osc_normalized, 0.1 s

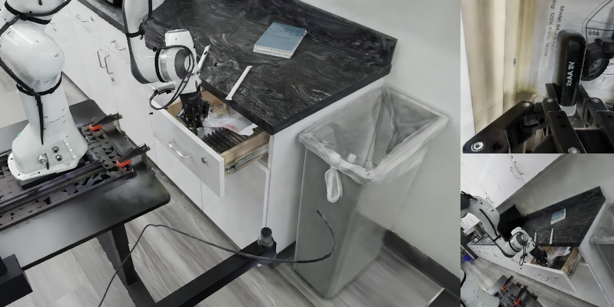R 443 -43 -114, 3 -22 -97, 98 19 -1, 26. Camera -127 -1060 762, 43 63 -65, 82 -57 0

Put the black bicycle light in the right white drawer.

[0.000, 0.002, 0.004, 0.003, -0.002, 0.001, 1.00]
